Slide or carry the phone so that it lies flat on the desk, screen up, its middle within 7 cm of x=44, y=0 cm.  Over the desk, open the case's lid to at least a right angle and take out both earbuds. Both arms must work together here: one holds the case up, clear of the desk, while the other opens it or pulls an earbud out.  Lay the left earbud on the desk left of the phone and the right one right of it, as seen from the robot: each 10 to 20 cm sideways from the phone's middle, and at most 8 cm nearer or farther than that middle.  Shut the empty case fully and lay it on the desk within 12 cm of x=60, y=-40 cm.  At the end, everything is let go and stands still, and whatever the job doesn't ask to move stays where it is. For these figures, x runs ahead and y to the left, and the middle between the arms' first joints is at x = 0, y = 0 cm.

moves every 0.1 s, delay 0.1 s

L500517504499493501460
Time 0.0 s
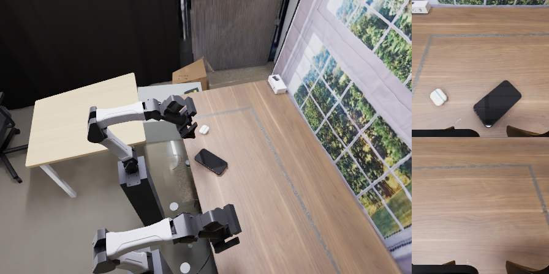C553 R523746321570570516523500403073 L488746442571568520526500403074

L501534508498486503460
L501554512498480505460
L499568515497477507462
L501573517497476507483
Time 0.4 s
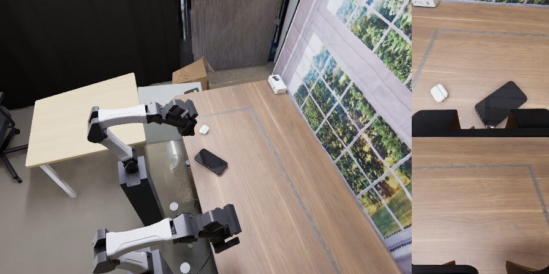C553 R523746321570570516523500403073 L489754443568569526536499407009

L504571519498475505500
L507565519499475504500
L509561518499475502500
L510551516500479501500
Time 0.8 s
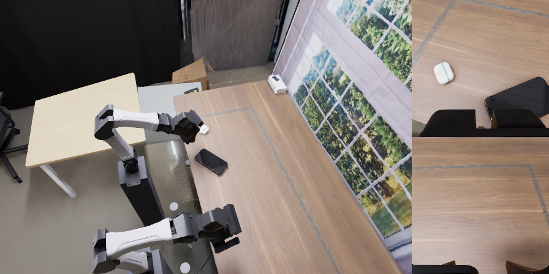C553 R523746321570570516523500403073 L489775448554576537556501417000

L509544514500482500500
L508533510501488500500
L507527508501492499500
L502520505501496500500
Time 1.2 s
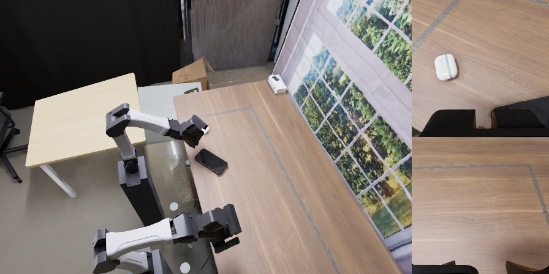C553 R523746321570570516523500403073 L493787452548576544568500426000

L497516502501497501500
L494513501501498502500
L492513501500498503500
L491514500500498504500
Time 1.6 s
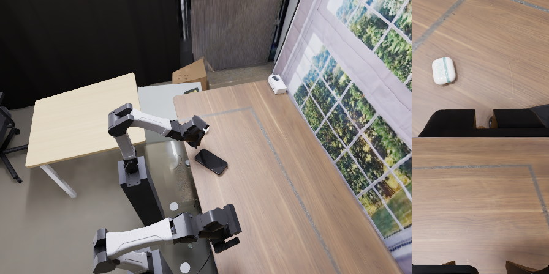C553 R523746321570570516523500403073 L496788452549574545569499427000

L490514500500498505500
L491513500500499505500
L494509500500499503500
L496504499
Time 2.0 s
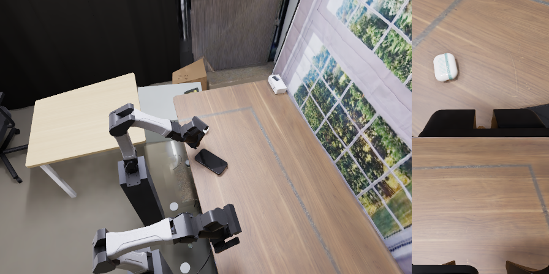C553 R523746321570570516523500403073 L494790453547575546570501428000

L498501499
hold
hold
L501508499
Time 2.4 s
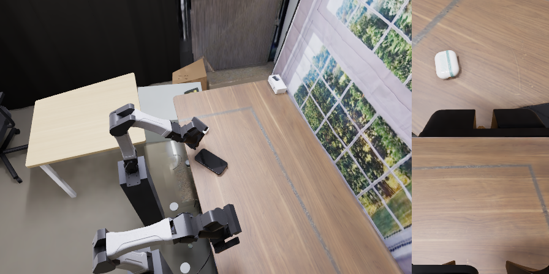C553 R523746321570570516523500403073 L493791453546576546570501429000

L502516498
L502520498
L502519498
L505512500
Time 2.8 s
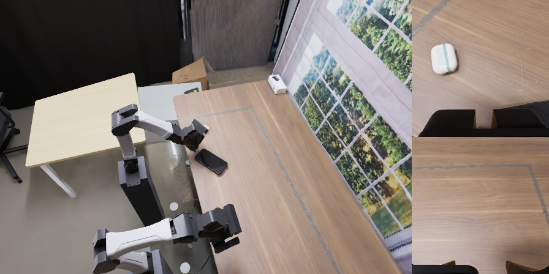C553 R523746321570570516523500403073 L492797452544577546570503428000

L507506501501500497500
L514503499500505497500
L518503496500509498500
L528502491500517498500
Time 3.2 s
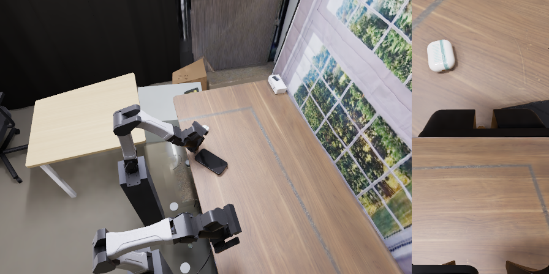C553 R523746321570570516523500403073 L493798452545576546569503428000

L539502486499523498500
L550502478498531497500
L557502471496536496500
L500500500500500500500
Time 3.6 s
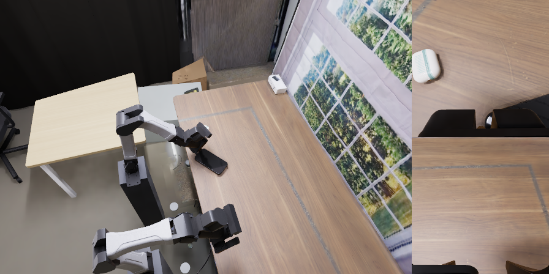C553 R523746321570570516523500403073 L497798450548577542559507420000

L500500500500500500500
L490501500499495499500
L492501499
L493501499
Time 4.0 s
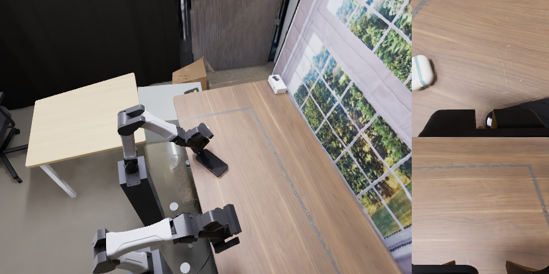C553 R523746321570570516523500403073 L499798450550576541557506418000

L495493500500499500500
L497486500500500497500
L499473501501500494500
L503461501502500490500
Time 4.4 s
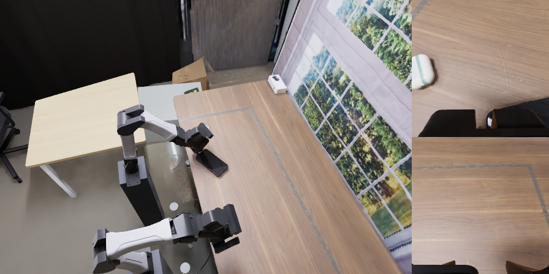C553 R523746321570570516523500403073 L499798450551576542558506419000

L504466501502500491500
L502478501501500494500
L500491500
L499496500
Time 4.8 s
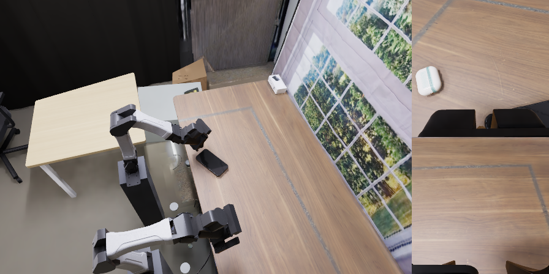C553 R523746321570570516523500403073 L500789450556571543558503419000

L499496500
L499496500
L499496500
L499496500
L499497500
L500498500
hold
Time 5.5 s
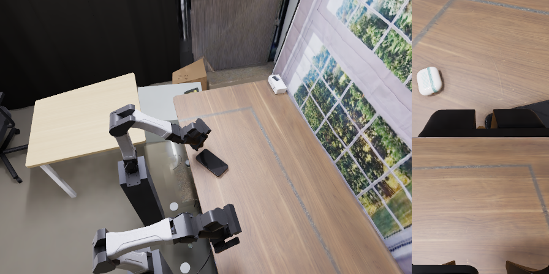C553 R523746321570570516523500403073 L500789450557570543558503419000

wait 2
L502500500
L505499500500501499500
L507499500
L507499500
L507499500
L507499501
L507499501
L507499501
L507499500
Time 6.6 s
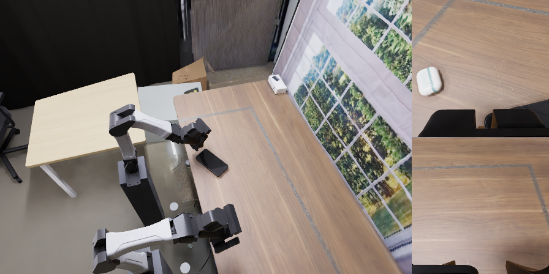C553 R523746321570570516523500403073 L500789450557570543558502419000

L505499501
L503498501
L502498501
L502498500
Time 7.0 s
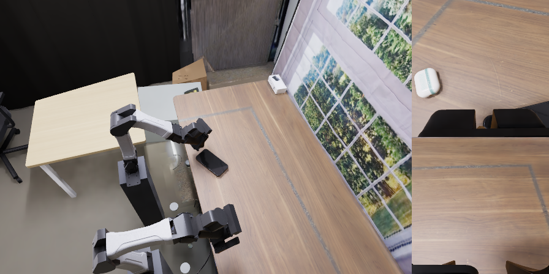C553 R523746321570570516523500403073 L501789450557570542558502418000

L502499500
hold
hold
hold
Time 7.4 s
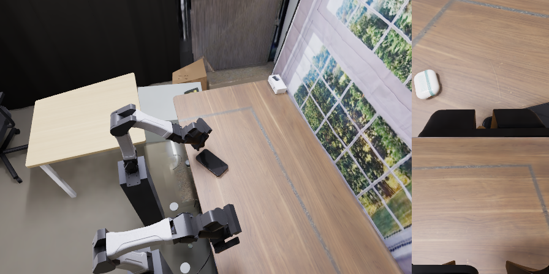C553 R523746321570570516523500403073 L501788450558570542558502418000

hold
L501488501501500496500
L502475501502500492500
L501480503505503489500
L499487504507506486500
L495503505508509486500
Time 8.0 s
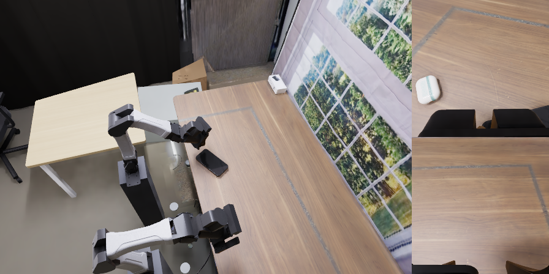C553 R523746321570570516523500403073 L503784450563564543557500418000

L492517506508510488500
L494517507508510488500
L500510507509510486500
L504506505507508488500
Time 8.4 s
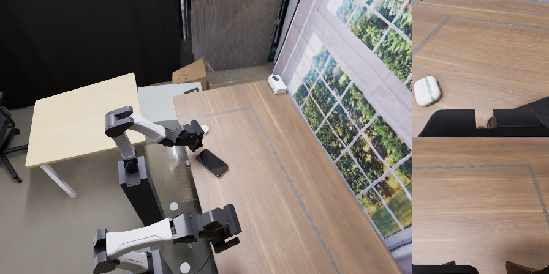C553 R523746321570570516523500403073 L499790452572555541549500413000

L504506503505506491500
L502509502503503494500
L500514501502502496500
L496518500
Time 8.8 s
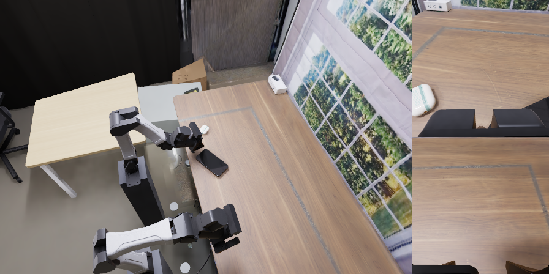C553 R523746321570570516523500403073 L502792453579547539544500410000

L493519500
L493515500
L494511501
L499509496500501500500
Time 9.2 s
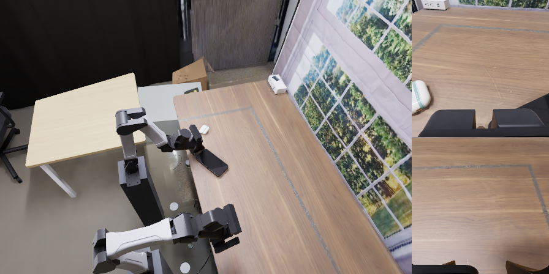C553 R523746321570570516523500403073 L502797452580546538543501410000

L503507491500504500500
L510506482500508501500
L518503475500512501500
L525504464499516501500
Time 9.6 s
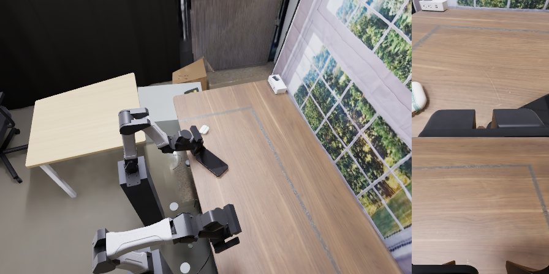C553 R523746321570570516523500403073 L504798452581545537541501409000

L529504455498519502500
L529504446497522502500
L527505441497523502500
L522506441497523503500
